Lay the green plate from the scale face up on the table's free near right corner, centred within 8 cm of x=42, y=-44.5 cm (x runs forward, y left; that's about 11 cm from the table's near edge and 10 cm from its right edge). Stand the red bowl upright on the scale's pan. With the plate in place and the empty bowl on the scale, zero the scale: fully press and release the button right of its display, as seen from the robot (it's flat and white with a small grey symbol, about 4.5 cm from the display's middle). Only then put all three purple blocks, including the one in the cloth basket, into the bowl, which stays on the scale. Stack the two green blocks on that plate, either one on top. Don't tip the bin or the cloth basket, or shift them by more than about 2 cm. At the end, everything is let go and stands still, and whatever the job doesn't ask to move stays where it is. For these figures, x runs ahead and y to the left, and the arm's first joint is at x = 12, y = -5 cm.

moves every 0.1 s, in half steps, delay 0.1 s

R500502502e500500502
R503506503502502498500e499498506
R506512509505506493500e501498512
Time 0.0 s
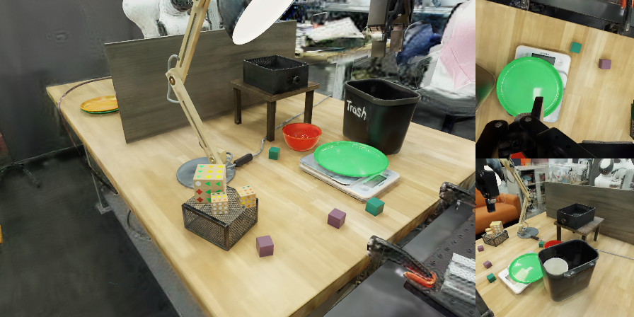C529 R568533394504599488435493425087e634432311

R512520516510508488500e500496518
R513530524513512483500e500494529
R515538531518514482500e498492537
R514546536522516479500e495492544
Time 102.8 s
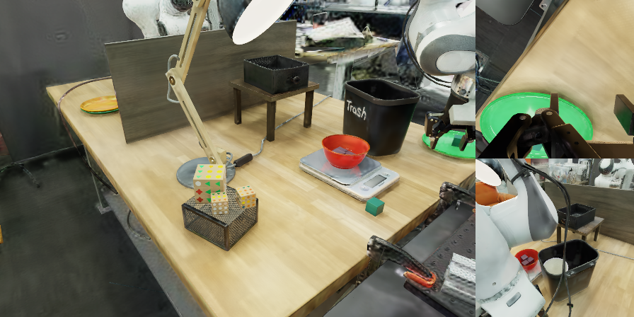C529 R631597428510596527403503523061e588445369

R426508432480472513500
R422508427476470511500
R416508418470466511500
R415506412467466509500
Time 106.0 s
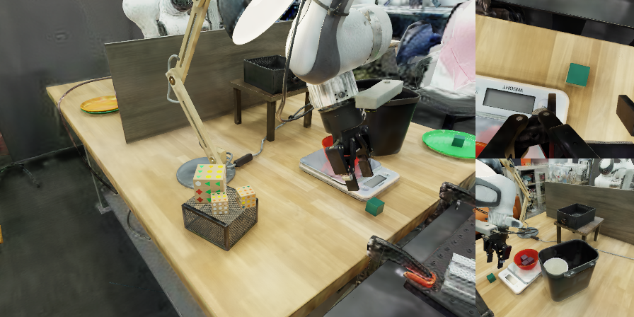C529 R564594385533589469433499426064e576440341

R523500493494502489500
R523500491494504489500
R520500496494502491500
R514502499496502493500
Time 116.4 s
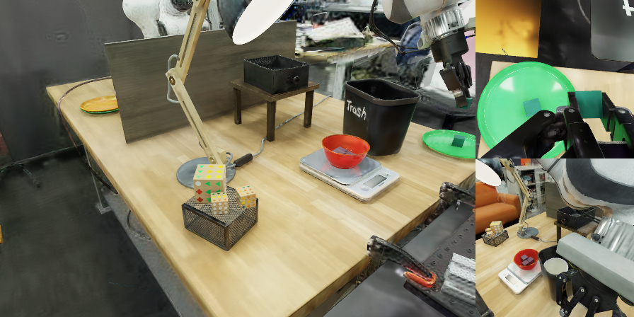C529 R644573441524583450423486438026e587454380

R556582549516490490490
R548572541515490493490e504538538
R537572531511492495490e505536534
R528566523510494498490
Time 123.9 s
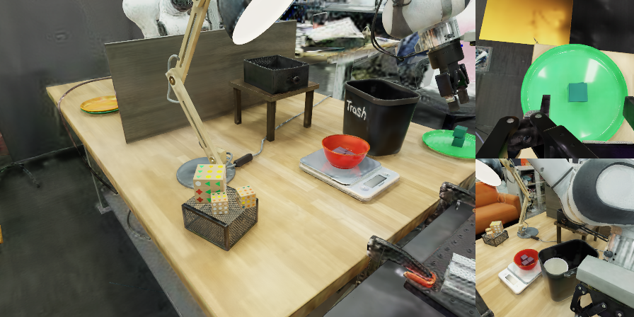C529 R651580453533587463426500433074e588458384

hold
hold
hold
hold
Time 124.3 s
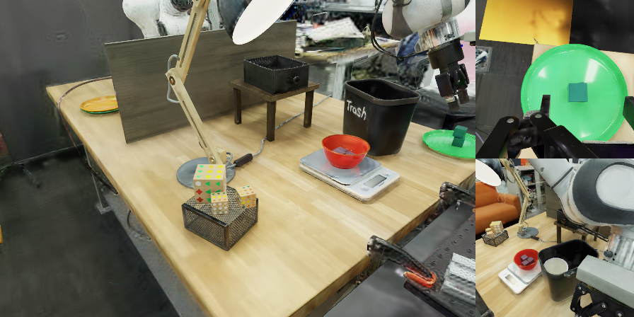C529 R651580453533587463426500433074e588458384

done
